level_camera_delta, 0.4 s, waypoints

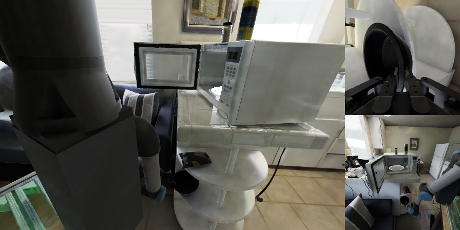R 29 801 655, 76 65 10, -64 76 -8, 9. Camera 857, 2 43 90, 100 -4 0

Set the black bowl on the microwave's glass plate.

R394405461499506504491
